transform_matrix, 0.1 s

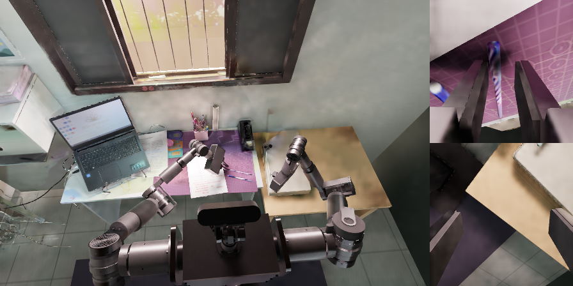R 342 -311 146, 0 0 -100, 66 -75 0, 52. L 541 -62 23, -3 -56 -83, 91 -35 20, 14. Camera -159 38 1314, 56 -3 -83, -8 -100 -2
right matrix: 0.750 0.662 -0.001 0.342 0.662 -0.750 0.001 -0.311 0.000 -0.002 -1.000 0.146; gripper: 0.052
left matrix: 0.404 0.914 -0.032 0.541 0.749 -0.350 -0.563 -0.062 -0.526 0.203 -0.826 0.023; gripper: 0.014

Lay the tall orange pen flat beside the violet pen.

right matrix: 0.750 0.661 -0.001 0.342 0.661 -0.750 0.002 -0.311 0.001 -0.002 -1.000 0.146; gripper: 0.051
left matrix: 0.403 0.915 -0.032 0.541 0.749 -0.350 -0.563 -0.062 -0.526 0.202 -0.826 0.023
